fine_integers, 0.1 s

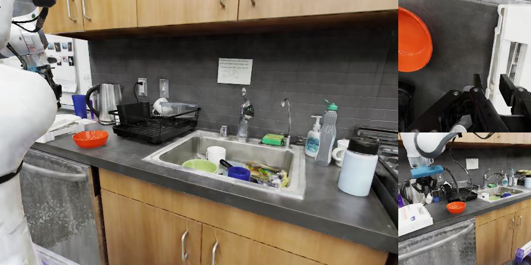R 512 492 159, 22 -8 -97, -3 100 -9, 29. Camera -151 -413 320, 91 32 -27, 34 -94 3
51159,49205,15875,-616,29136,-1264,2884

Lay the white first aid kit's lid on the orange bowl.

53995,53735,14296,-301,29027,-1677,2939
